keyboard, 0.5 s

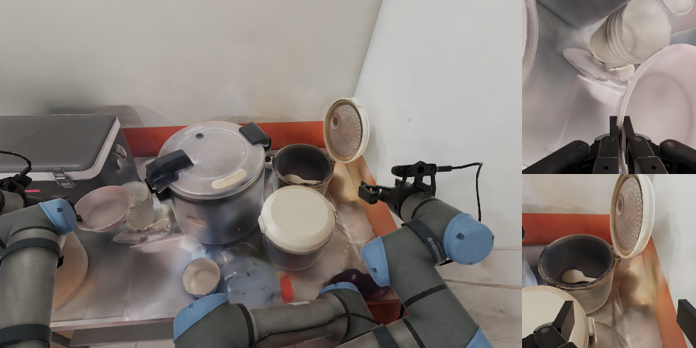R 323 548 476, -5 52 86, 100 -3 7, 88. L -528 668 435, 23 87 43, 73 -45 51, 5. Camera 999, 1 73 68, 100 -1 0

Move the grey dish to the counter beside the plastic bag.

L> d51 f200 s20 e22 j1 x5
